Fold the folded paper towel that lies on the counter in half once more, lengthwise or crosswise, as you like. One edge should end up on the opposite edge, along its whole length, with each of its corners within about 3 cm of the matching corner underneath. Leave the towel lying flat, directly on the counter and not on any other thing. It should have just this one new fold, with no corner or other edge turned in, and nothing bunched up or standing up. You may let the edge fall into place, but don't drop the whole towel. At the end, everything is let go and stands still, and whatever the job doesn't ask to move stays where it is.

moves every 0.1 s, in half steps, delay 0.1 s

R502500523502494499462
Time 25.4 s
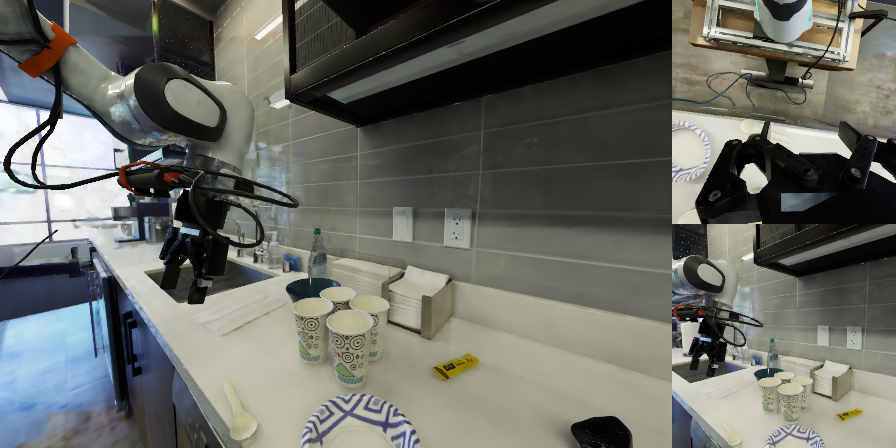C505 R439543345482596477417497555084e391443263

R501500546503486500462
R504500588506474501465
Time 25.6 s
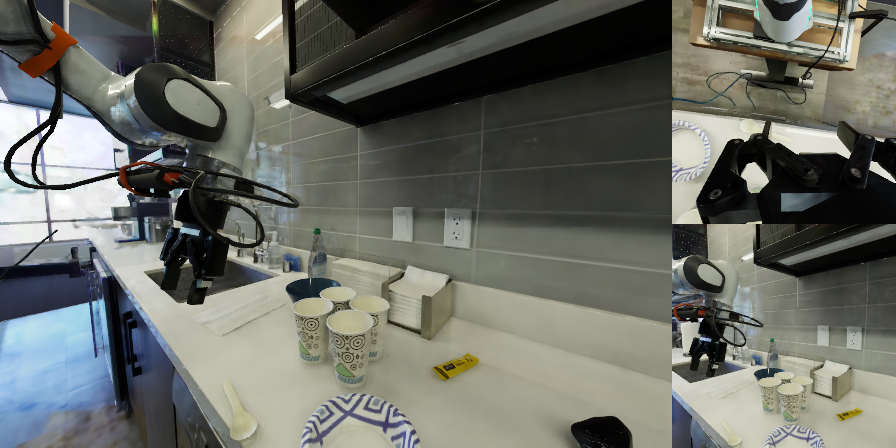C505 R440543346482596477416497554073e392443264

R504500623507464503474
R505504654507456503482
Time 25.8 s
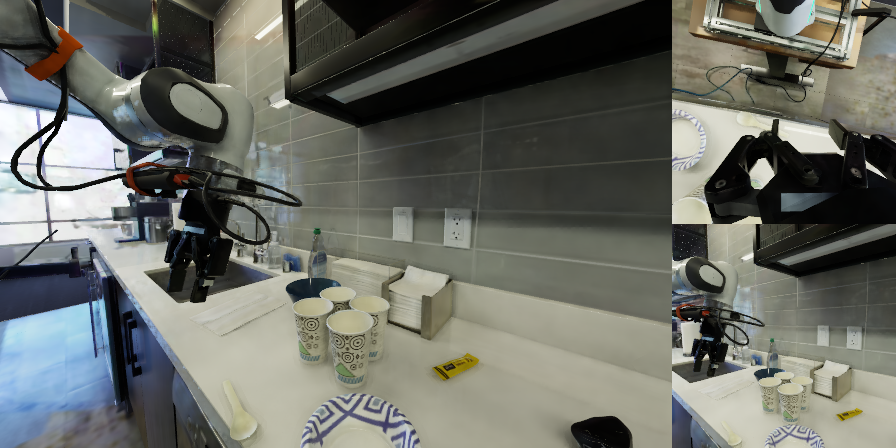C505 R440543352485596478412497547056e394442268

R507508675508450504491
R510512685508446504500
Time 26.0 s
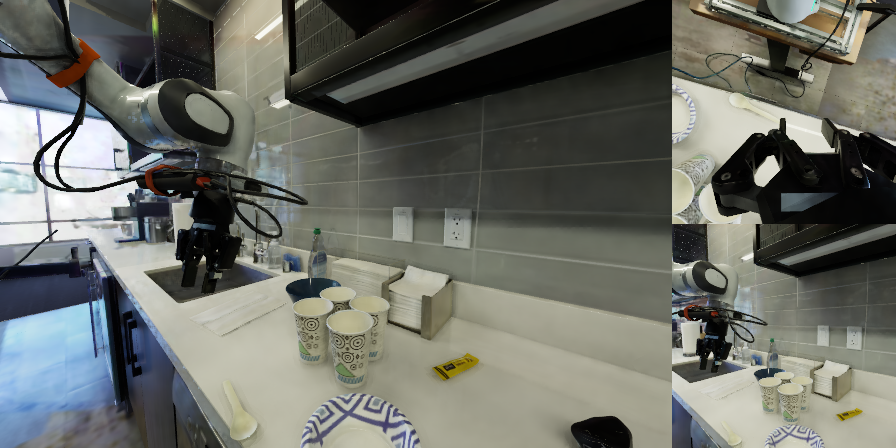C505 R439543363487597479407495537046e398441275

R512514688508444504500
R517516688508442501500
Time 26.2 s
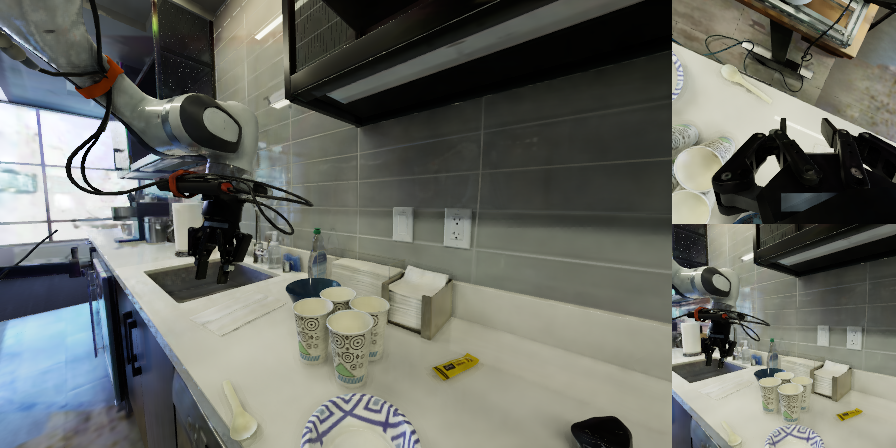C505 R439543376489597480403493524046e403441284

R518518689508440501500
R518520689510438500500
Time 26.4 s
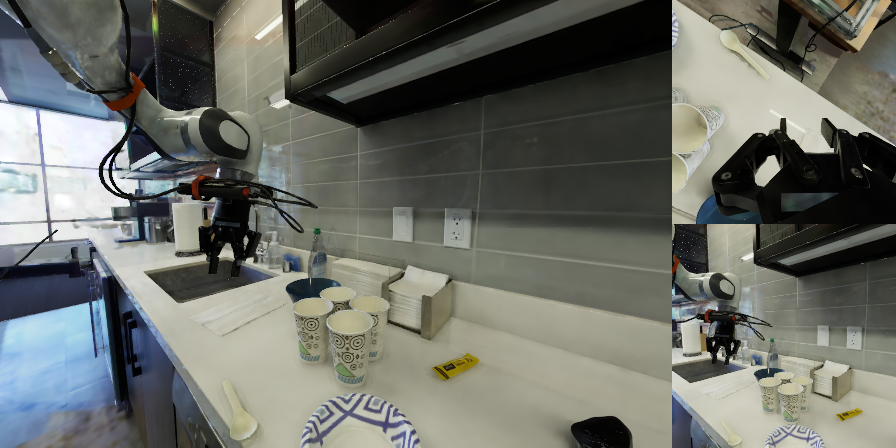C505 R440545389491598482401493509046e408442294

R518522689510436500500
R517528688511434502500
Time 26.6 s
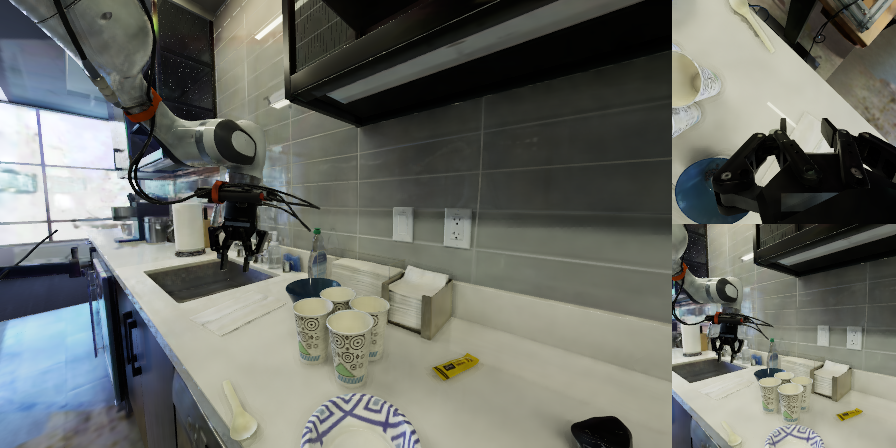C505 R440546402494598483400492494046e412445303

R517532688511434502500
R517540688513432501500
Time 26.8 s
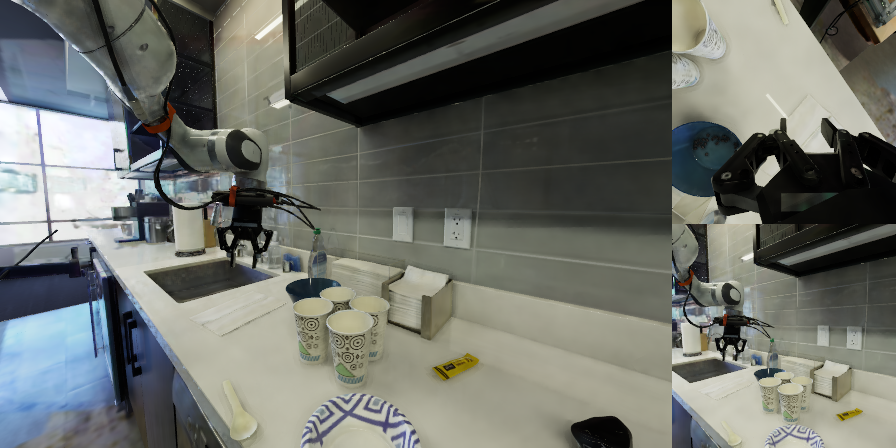C505 R441548414495599486403492477046e415448312

R517548685513432501500
R515558679513430501500
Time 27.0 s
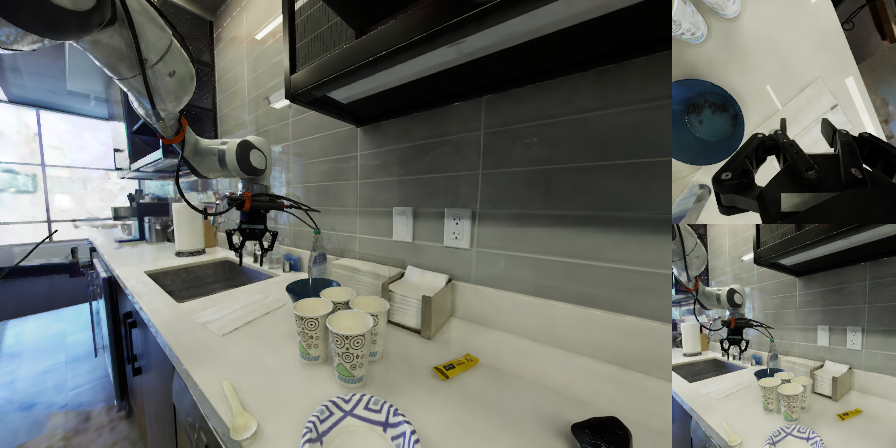C505 R441551426497599488408493461046e419454321

R515564672514430499500
R515572654514434499500
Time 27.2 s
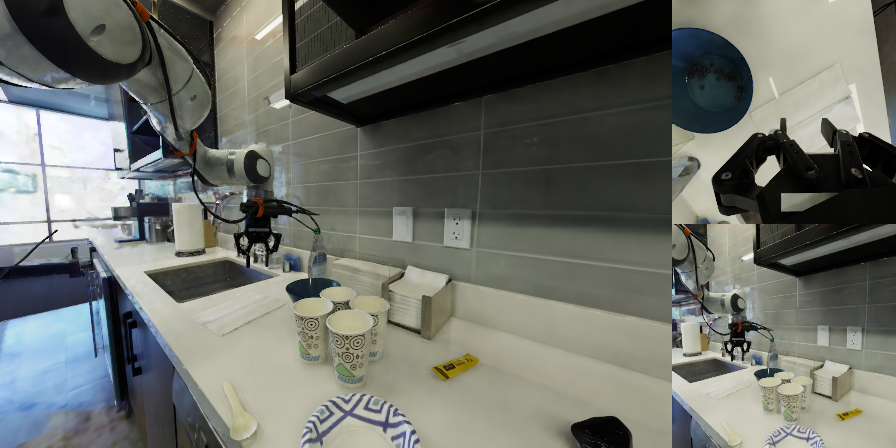C505 R442556437498600491416494445046e421460329

R513576638513438501500
R511580611512446499500
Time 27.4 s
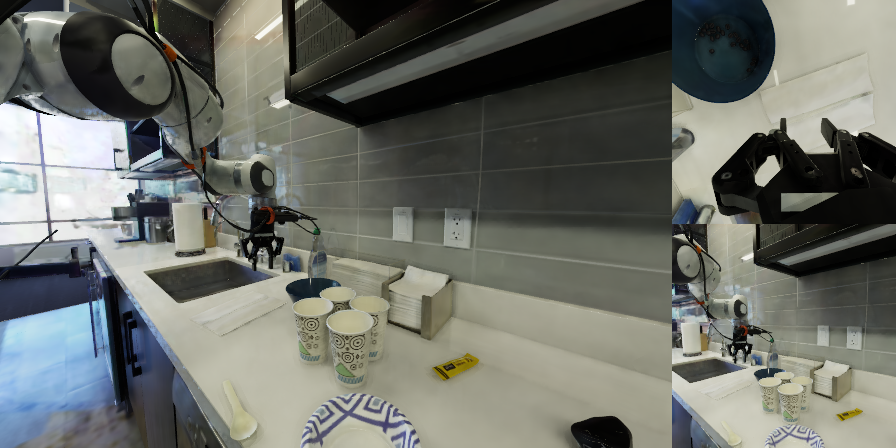C505 R442561447499600494426496433046e423466335

R511580591512454499500
R509572567509464499500
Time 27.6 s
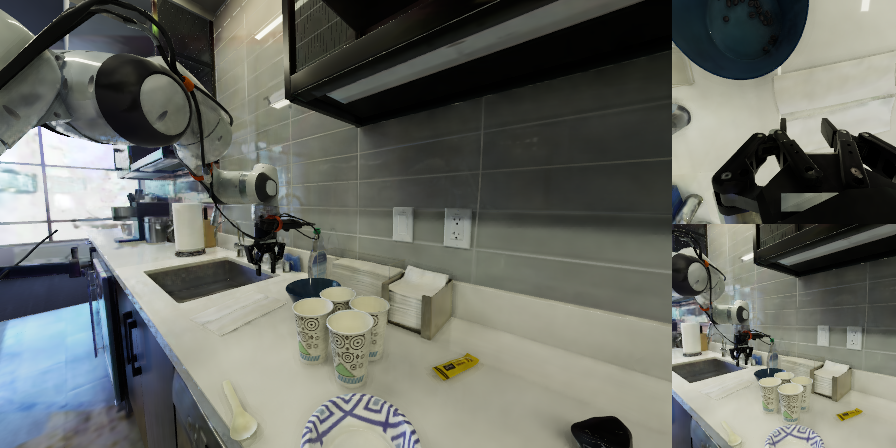C505 R443568453499600497435497424046e425472340

R508564549506472498500
R506544533506482498500
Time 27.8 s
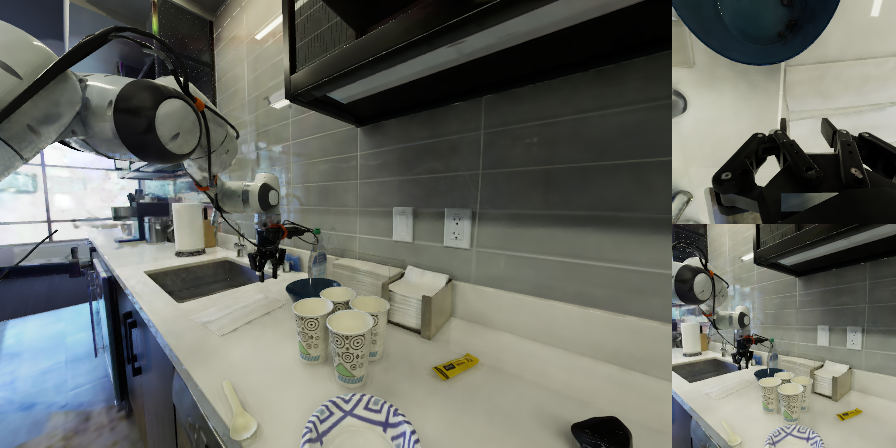C505 R443574456499600498440498420046e426476343

R506530525505488496500
R504514519505492496500
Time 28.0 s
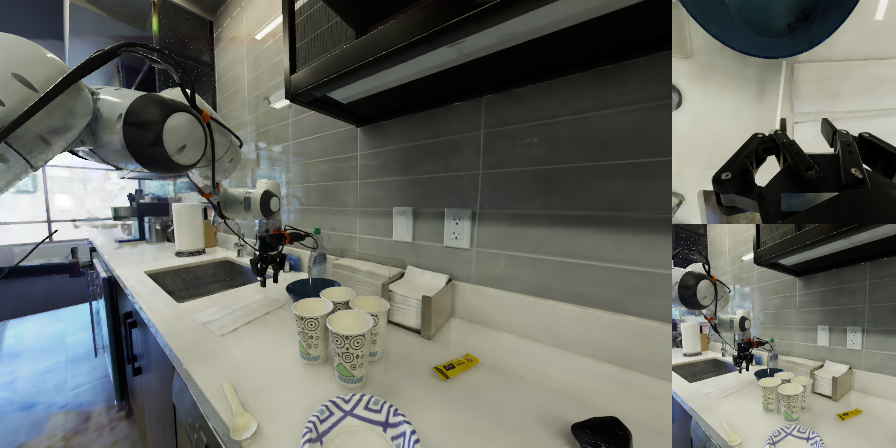C505 R443577457499600499443498418046e426478344

R503502515503494498500
R504496512503494498500
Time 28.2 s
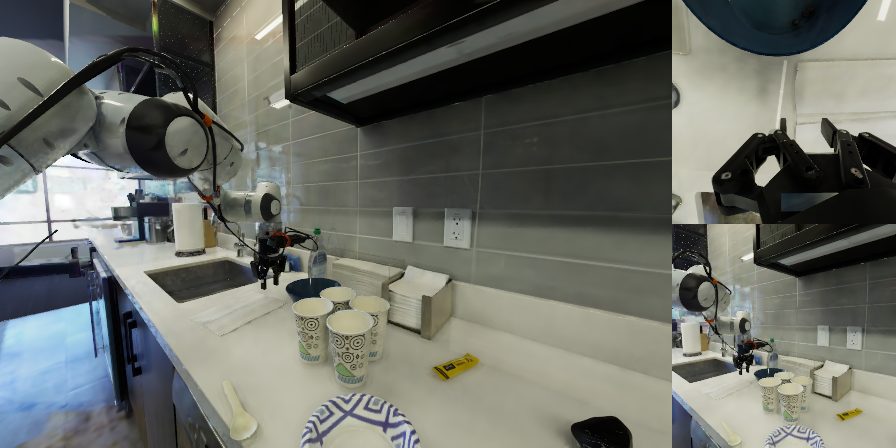C505 R443578458499600499443498418046e426479345

R504496512
R504496509
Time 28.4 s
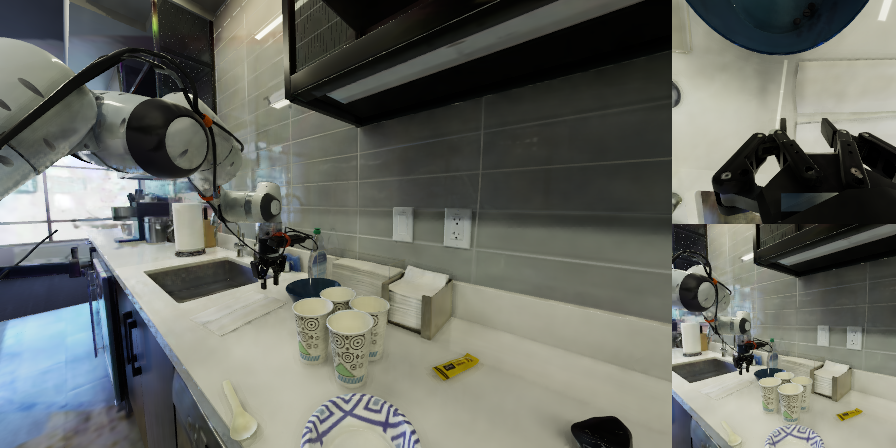C505 R443578458499600499444499417046e426479345

R504498509
R503498508
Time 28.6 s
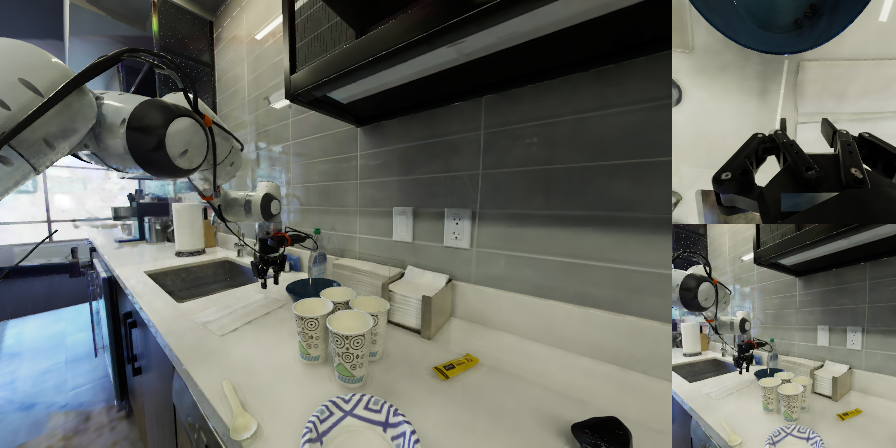C505 R443578458499600499444499417046e426479345

R502500506
R501500504
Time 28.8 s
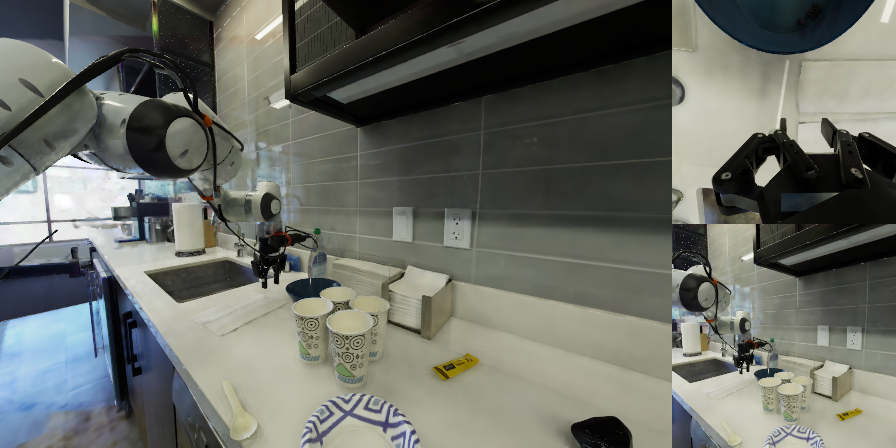C505 R444577459500600500445500416046e426479345

hold
hold
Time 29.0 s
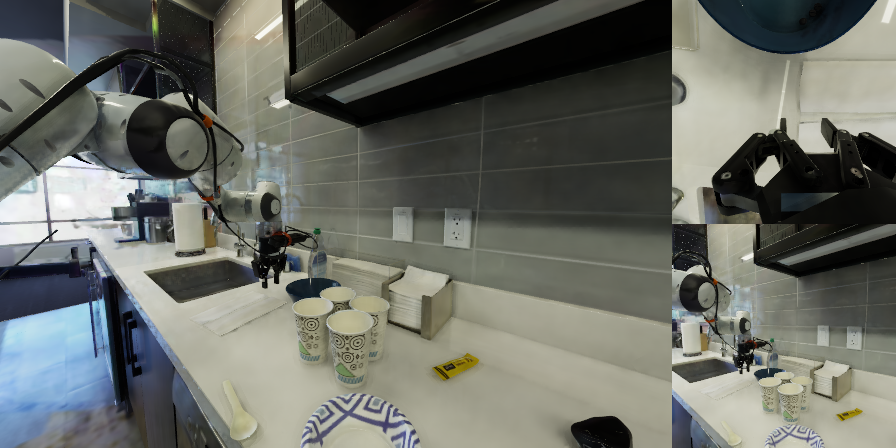C505 R444578459500600500445500416046e426479345

hold
hold
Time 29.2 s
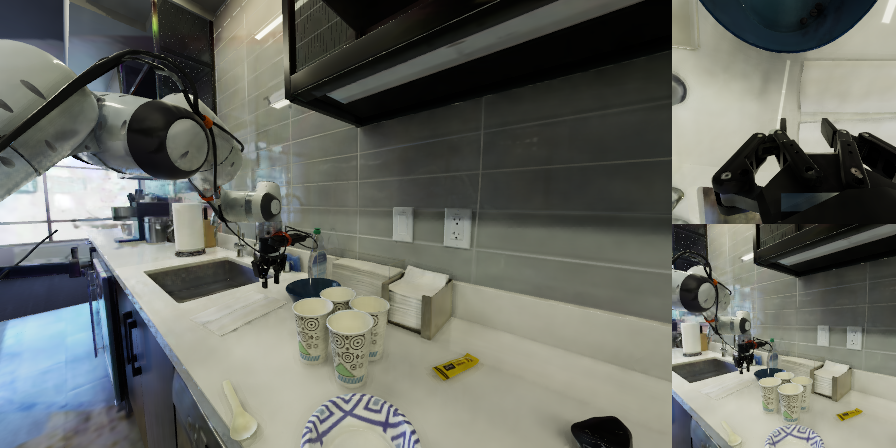C505 R443578459500600500445500416046e426479345

hold
R496506498
R493510497
R492514499
R489518498499498498500
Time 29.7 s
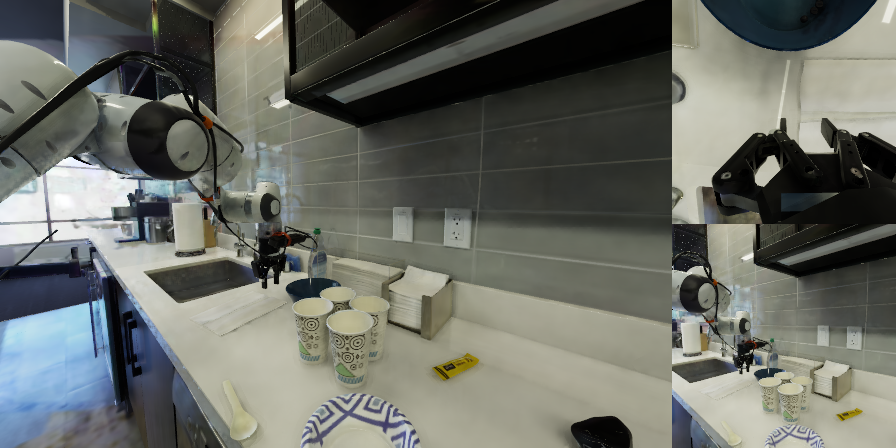C505 R443578460500600500446500416046e426479345

R492514496
R492514496
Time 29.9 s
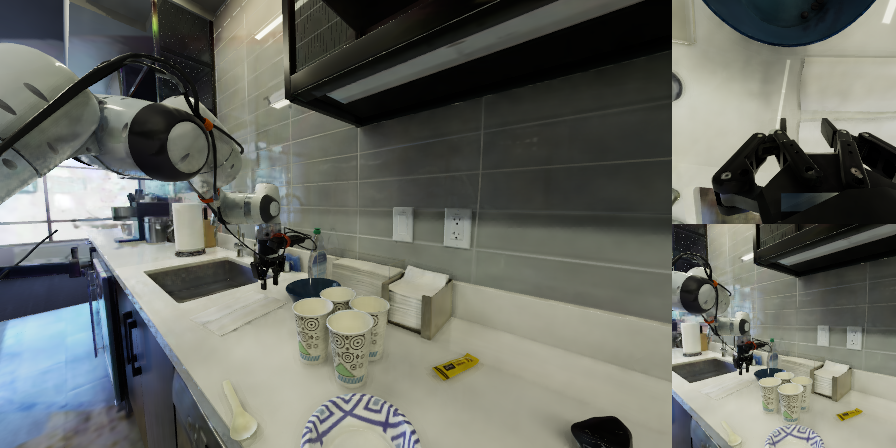C505 R442580460500600500446500416046e426480346

R495516496
R498518494
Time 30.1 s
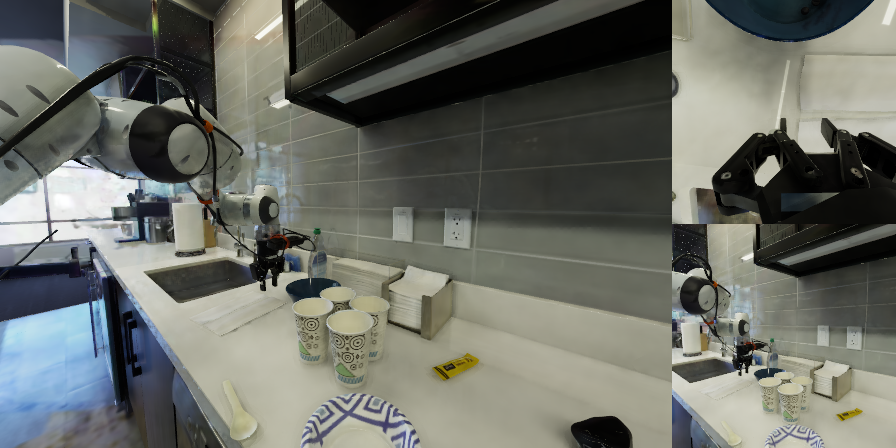C505 R441581460500600500447500415046e426480346

R501520494
R501516494
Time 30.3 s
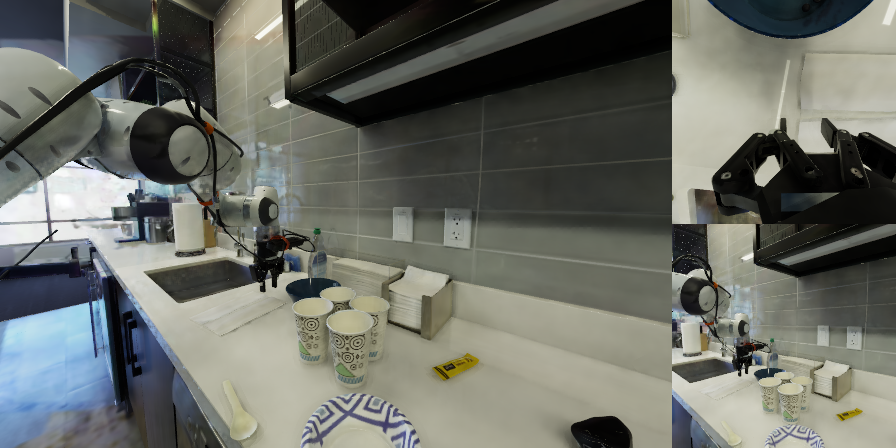C505 R441582460500600500447500415046e426481346

R500518493
R501518492
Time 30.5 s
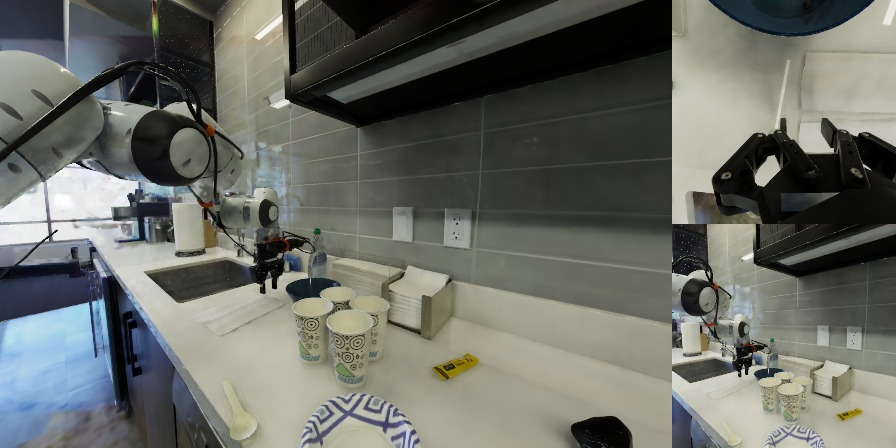C505 R441583460500600500447500415046e426482347

R501514492
R501516492
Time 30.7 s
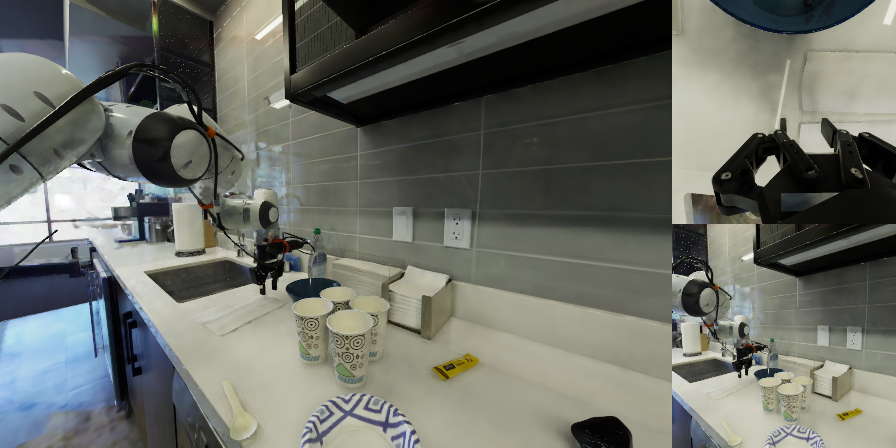C505 R441584460500600500447500415046e426482347

R501518492
R503514490
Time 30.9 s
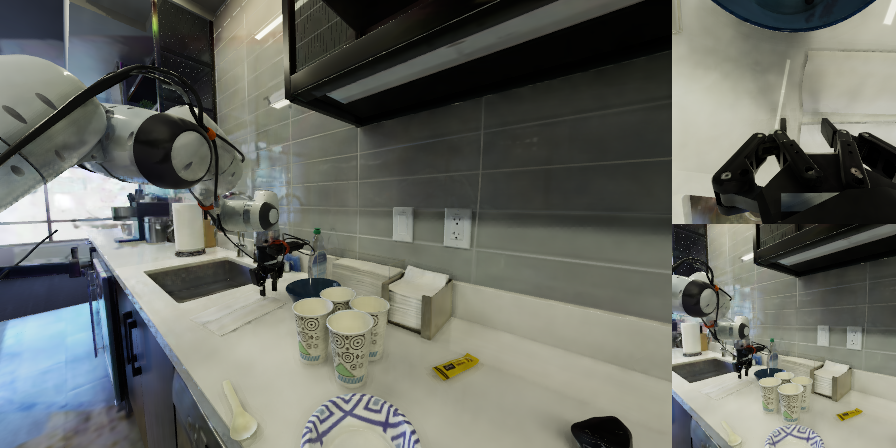C505 R441585460500600500447500415046e426482347

R503516490
R503518490
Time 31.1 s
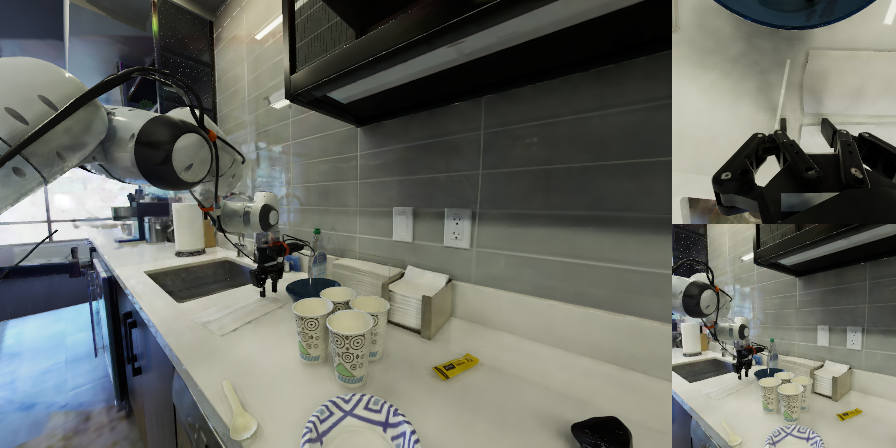C505 R441586460500600500447500415046e426483347

R503516490
R503518490
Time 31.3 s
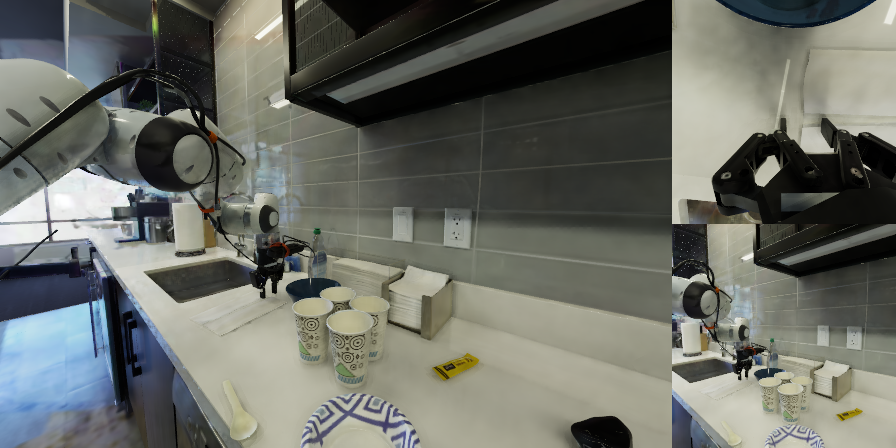C505 R441587460500600500447500415046e427483348

R505518489
R505518489
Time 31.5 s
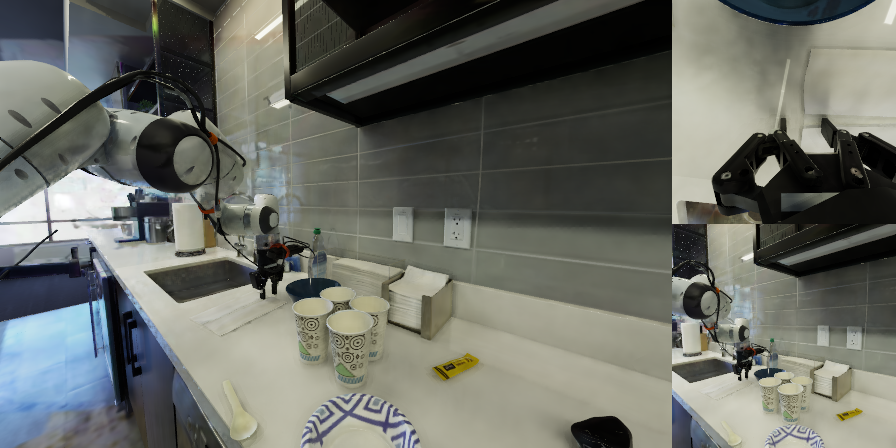C505 R441587461500600500447500415046e427484348

R505524489
R505530489
R505530489
R500500500500500500500
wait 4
R502502499500500500460
R502502499500500500460
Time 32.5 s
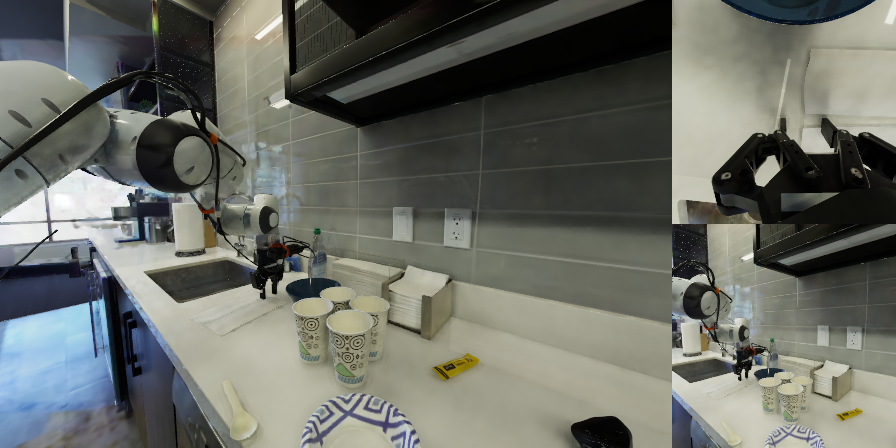C505 R441587461500600500447500415044e427484348

R500502497500500500460
R499504496500500500466
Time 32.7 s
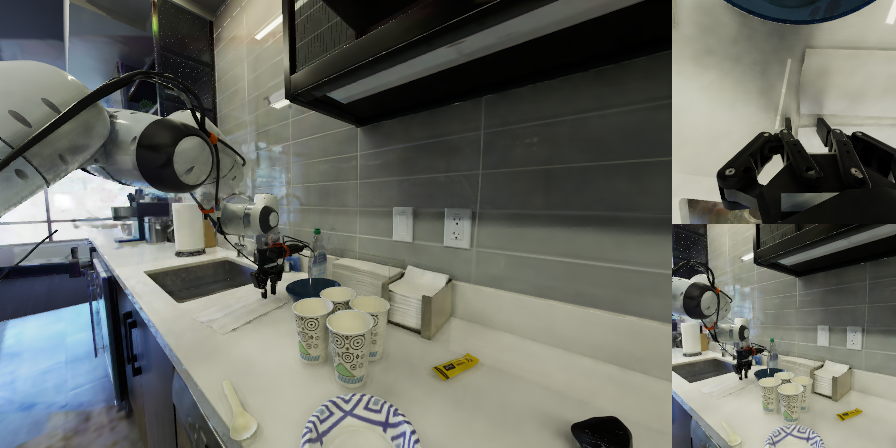C505 R441587461500600501448501415026e426484348

R501506494498500501474
R500508493498500501482
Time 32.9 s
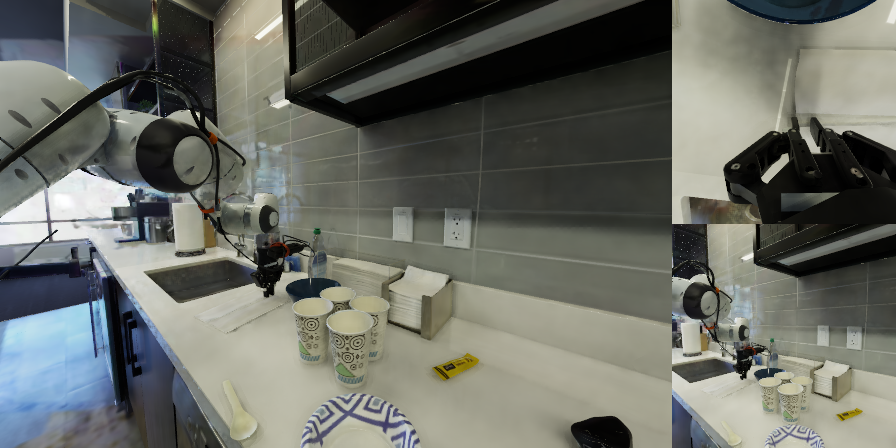C505 R441587461500600501448501415009e426484348

R500508493498500501491
R500506493498500501491
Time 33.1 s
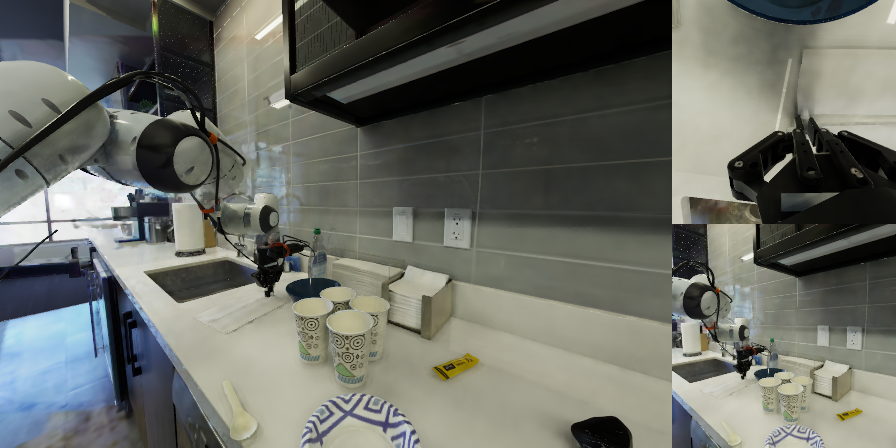C505 R441587461500600501448501415009e426484348

R500506493498500501491
R500506493
R500506493
R500506493
R500506493
R500506493
R500506493
R500506493
R500506493
R500506493
R500506493
R497488490500502500491
R496470488502502499491
R493442483506502495491
R489416478511502492491
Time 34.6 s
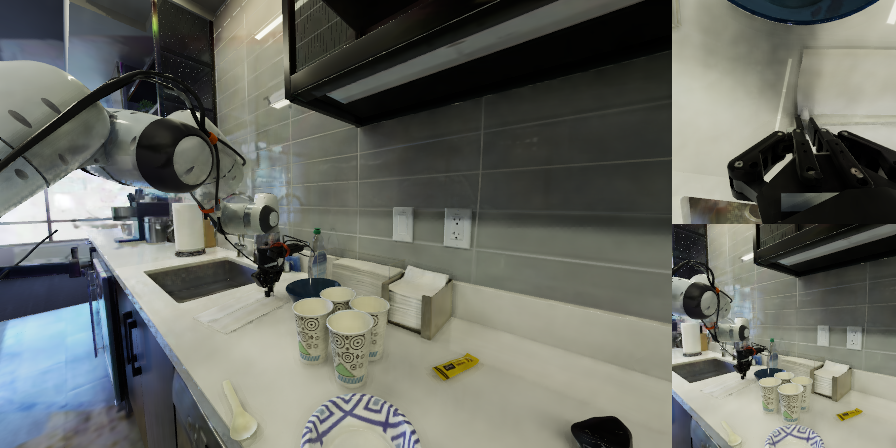C505 R441586461500600501448501415009e426483347

R486392471517502490491
R485380462521502488491
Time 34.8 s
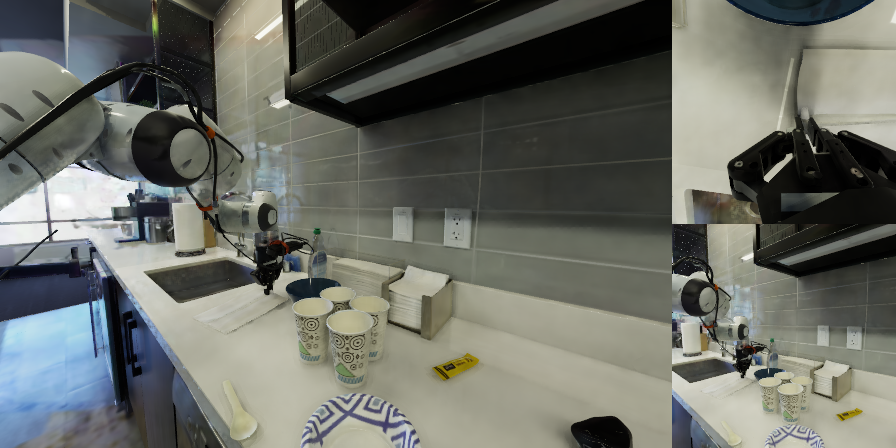C505 R440582462501600505449505414009e425479345

R483378448523504484491
R480384438524504482491
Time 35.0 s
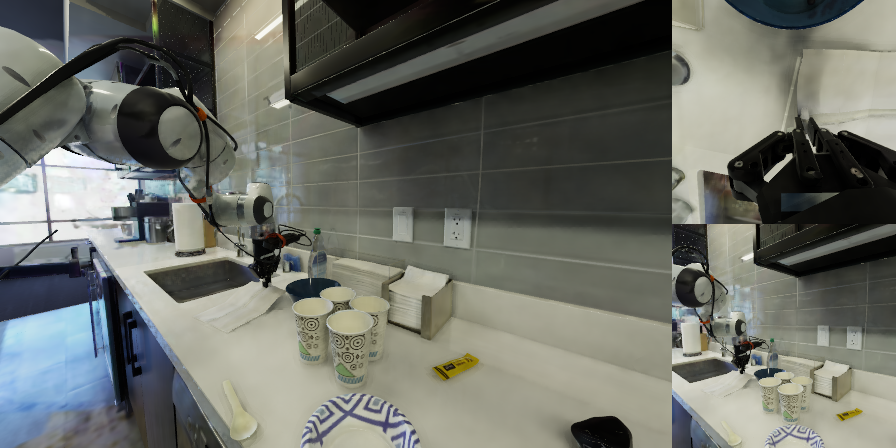C505 R439574461504599511449511415009e424472341

R479392429528504480491
R476398421529504479491
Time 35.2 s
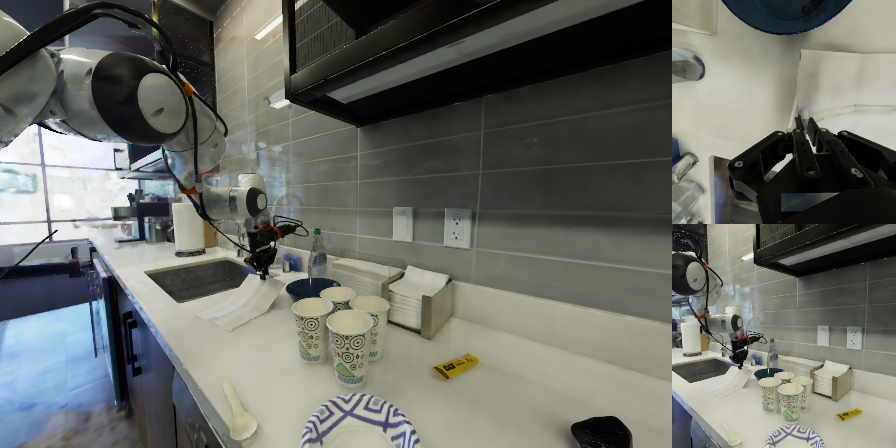C505 R437567459507598517450519416009e422465335

R469412412535504477491
R464424402537504476491
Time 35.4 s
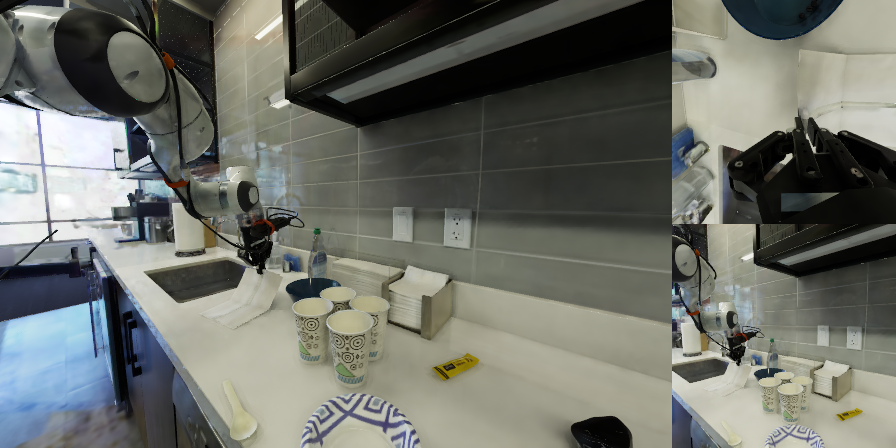C505 R436562456512596525450528418009e419459329

R456442394539504475491
R449456389540504476491
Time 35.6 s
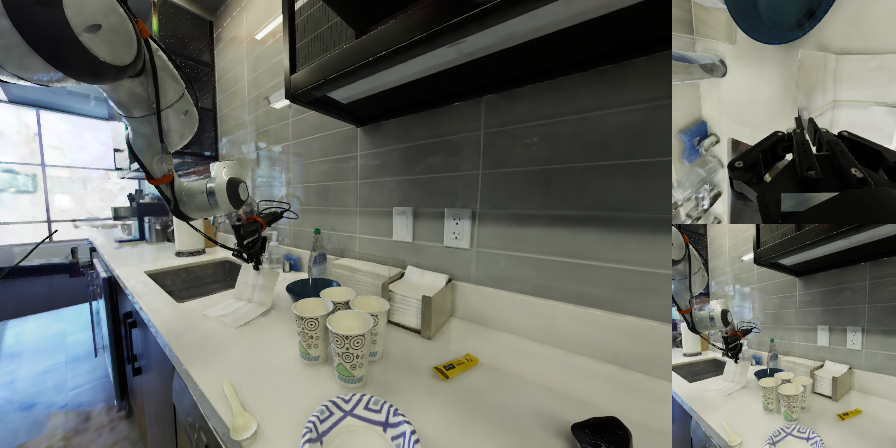C505 R434558451518592534452538421009e416453321

R450472393540504476491
R459478412533502484491
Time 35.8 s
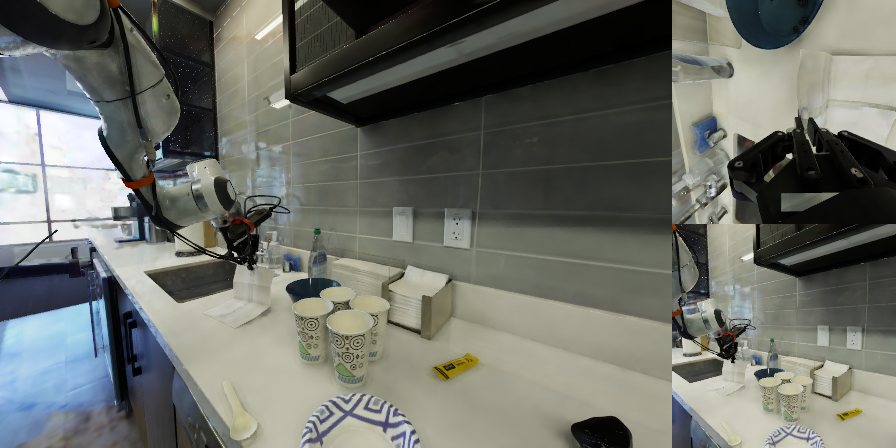C505 R431557444525587542455549425009e413449315

R464484425531502488491
R470482445526502491491
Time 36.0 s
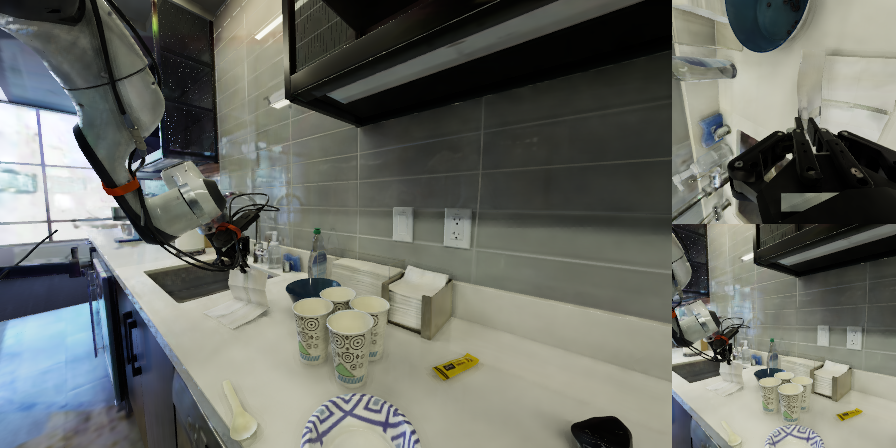C505 R428558439528583548458556429009e411447311

R473486455528504487491
R478486466526504489491
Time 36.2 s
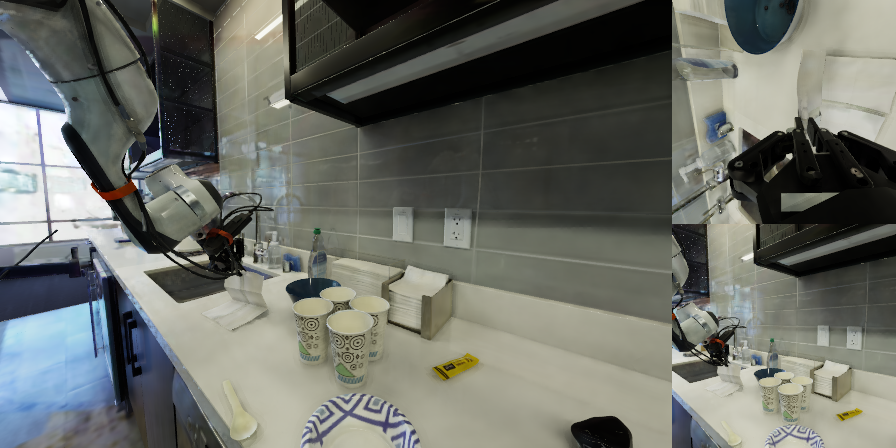C505 R427559435530579553460561432009e410446308

R478492469531502488491
R481488477527502490491
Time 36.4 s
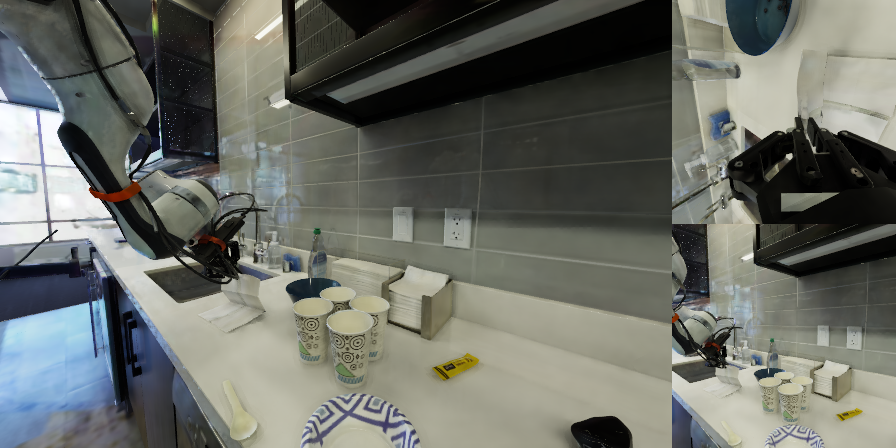C505 R425561432533575557462566435009e410446308

R482494476536502484491
R482498476542504480491
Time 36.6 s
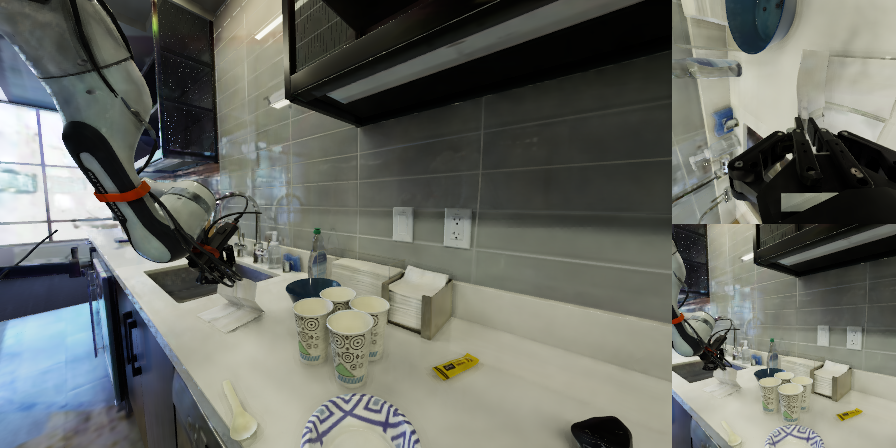C505 R424563430534572561463570438009e409446307

R482502476550504474491
R475502479553504474491
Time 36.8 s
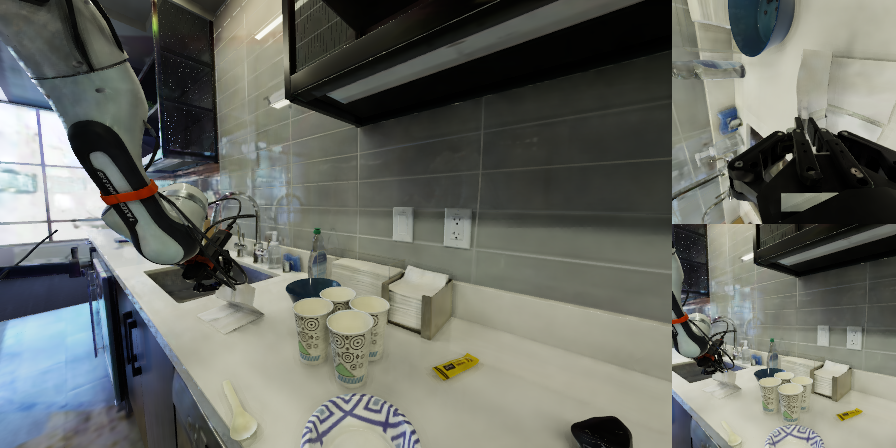C505 R424566427539564567468577445009e408446307

R475490489543502481491
R477486495543500484491
